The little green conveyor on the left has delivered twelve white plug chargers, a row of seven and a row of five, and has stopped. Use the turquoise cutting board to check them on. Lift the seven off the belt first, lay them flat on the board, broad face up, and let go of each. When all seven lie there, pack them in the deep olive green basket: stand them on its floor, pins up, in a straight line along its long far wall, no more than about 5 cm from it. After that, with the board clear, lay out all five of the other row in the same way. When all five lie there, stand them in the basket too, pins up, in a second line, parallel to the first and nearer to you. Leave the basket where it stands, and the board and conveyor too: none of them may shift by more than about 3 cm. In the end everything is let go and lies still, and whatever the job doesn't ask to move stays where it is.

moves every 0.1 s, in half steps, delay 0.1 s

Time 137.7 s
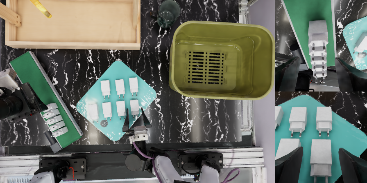C588 R504677236491513599599493510057 L415653235504600508592493539056

R498528500501504506500
R492506502503504512500
R490498502503504514500
R490496502503504514500
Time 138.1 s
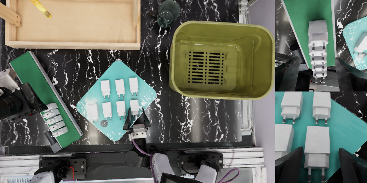C588 R505683236491514599599491510057 L415653235504600508592493539056

R492502502503504514500
R494506501505504511500
R492506502505502511500
R494506501502502508500
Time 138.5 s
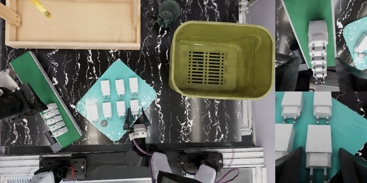C588 R504684236492513599600495509057 L415653235504600509592493539056

R496504501
R496504501
R496504501
R496504501
R496504501
R498502500
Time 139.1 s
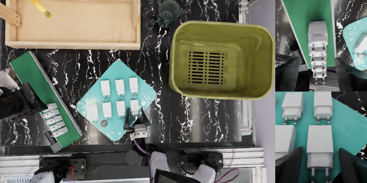C588 R504684236492512599600497508057 L415653235504600509592493539056

hold
hold
hold
R500502500500500498471
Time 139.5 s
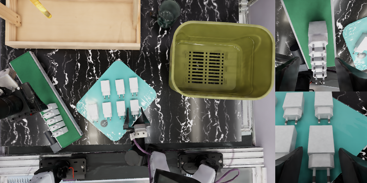C588 R504684236492512599600497508057 L415653235504600509592493539056

R500502500500500498471
R502502500500500498479
R502502500500500498493
R502502500500500498493
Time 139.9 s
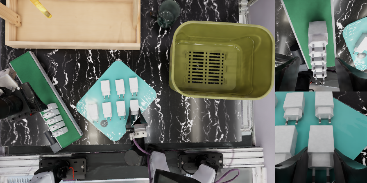C588 R503684236492512599600497508036 L415653235504600509592493539056

R502502500500500498493
R504472499499500496490
R504442499499500494490
R510410500498498482490
R513384503499496476490
R522376516496494464490
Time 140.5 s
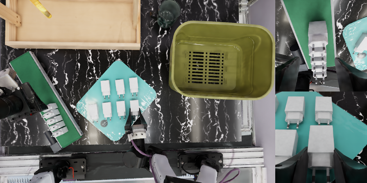C588 R503675236492514599599491510036 L415653235504600509592493539056

R530382526491494451490
R539386545487494443490
R544382558485494440490
R555384564480492439490
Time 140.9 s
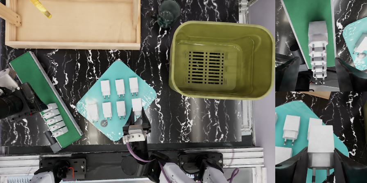C588 R506657241493520598595472513036 L415653235504600509592493539056

R563386564476490438490
R574390566473488441490
R582392566471486443490
R594400565469484445490
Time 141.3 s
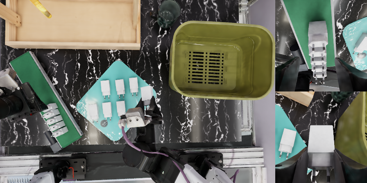C588 R516641253499533594584449519036 L415653235504600509592493539056

R602406563468482448490
R596424555470482455490
R588438546471480463490
R577448540475480471490
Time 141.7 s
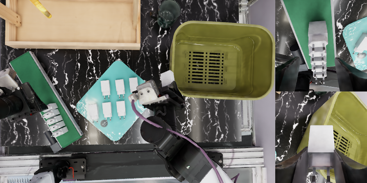C588 R531631264505549587569435532036 L415653235504600509592493539056

R551460526484482481490
R550468532486484483490
R551480538484484483490
R567482551482486482490
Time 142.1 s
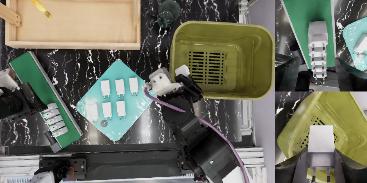C588 R540629267506560580559433546036 L415653235504600509592493539056

R551478546491490488490
R548484543490486490490
R550492542488484490490
R565494553485484489490
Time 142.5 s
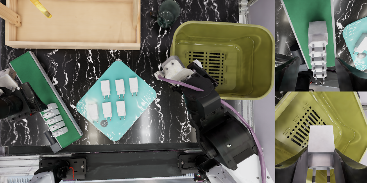C588 R550631272508569572551435556036 L415653235504600509592493539056

R556490549492488492490
R553496544490484490490
R551500544490482490490
R565502551488482490490
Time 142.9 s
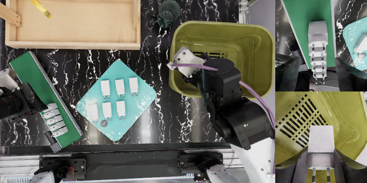C588 R560635276510576564545439566036 L415653235504600509592493539056

R557498547492486492490
R557502543490484492490
R553504544488480492490
R566510549486480493490
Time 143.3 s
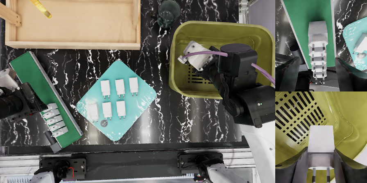C588 R570639280511583555539446575036 L415653235504600509592493539056

R559508544490484494490
R560514538490482492490
R555514537489478494490
R567516545486478493490
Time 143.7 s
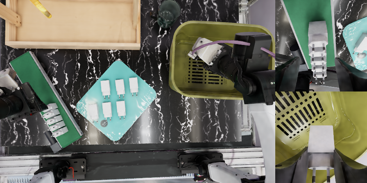C588 R580645284511589545532454583036 L415653235504600509592493539056

R560510540490482494490
R561518536490480494490
R556524531489478494490
R566528539487476495490
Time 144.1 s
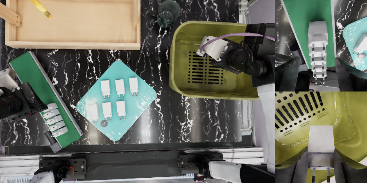C588 R589651287511593535525463590036 L415653235504600509592493539056

R559520536490482494490
R560528532489480494490
R557530528487478495490
R565538533485476495490
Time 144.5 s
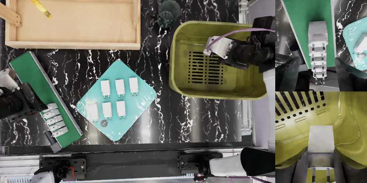C588 R598658289511596526517472595036 L415653235504600509592493539056

R557530528489480494490
R555540525487480495490
R544538523487478495490
R543536529489480494490
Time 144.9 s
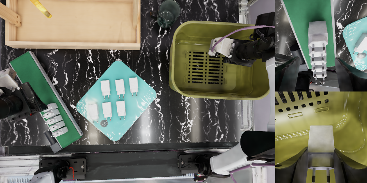C588 R606666292511598516509483598036 L415653235504600509592493539056

R540530524493484495490
R531524520495490497490
R521514522499492496490
R517510529503496497490
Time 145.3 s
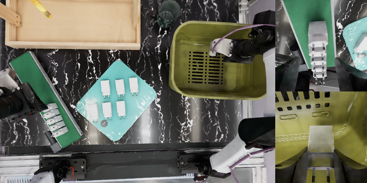C588 R609673294510599511503489599036 L415653235504600509592493539056

R514510528505496497490
R513510522
R513508522
R513502522505498497490
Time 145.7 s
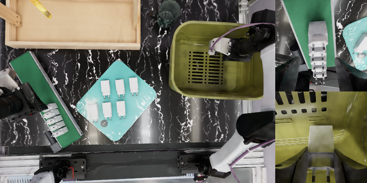C588 R610676295510599509502490600036 L415653235504600509592493539056

R513504524505498497490
R514504526507500496490
R513502524507500496490
R513498520507500496490
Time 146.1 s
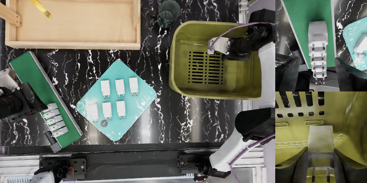C588 R610678296510599509502491600036 L415653235504600509592493539056

R511494522507500496490
R510494518507500496490
R512494518507500496490
R511494514507500496490
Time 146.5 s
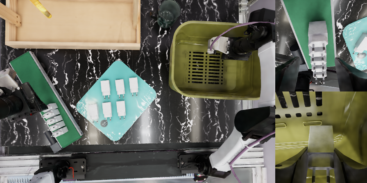C588 R610678297510599509502491600036 L415653235504600509592493539056

R509494514507498496490
R509494514506500499490
R509494512
R506494511
R506496507
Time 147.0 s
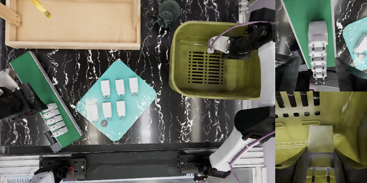C588 R610678298510599511501489599036 L415653235504600509592493539056

R505498503
R503498503
hold
hold
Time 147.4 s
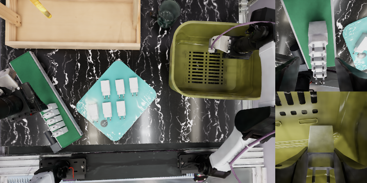C588 R611677298510599511502488599036 L415653235504600509592493539056

hold
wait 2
R500506498
R500508498
R500508498500500500517
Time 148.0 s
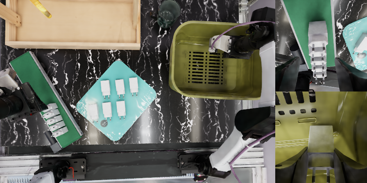C588 R611677299510599512502488599036 L415653235504600509592493539056

R500508498500500500517
R499508496498500498515
R498508492
R498510490
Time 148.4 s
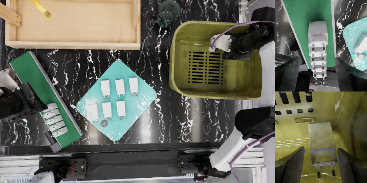C588 R611677300511599513502487599052 L415653235504600509592493539056

R498510490
R496508493
R498482498504500499500
R498460500508498500500
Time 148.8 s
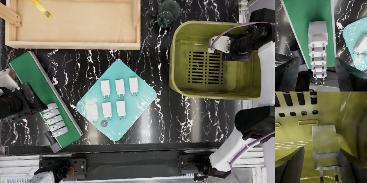C588 R611679298511599511502489599052 L415653235504600509592493539056

R498418500518498498500
R498372502528498496500
R472332504540506497500
R475350510538506498500
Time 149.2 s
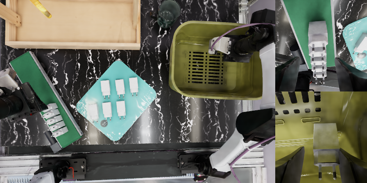C588 R611671298512598516501484599052 L415653235504600509592493539056

R450356505541512501500
R420380499545518509505
R385388491548522514505
R379388492551522515500
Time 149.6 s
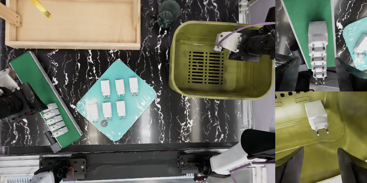C588 R604656296513595529507470595056 L415653235504600509592493539056

R389386500554522515500
R408402502551524515500
R437432502540522514500
R436440500538522514500
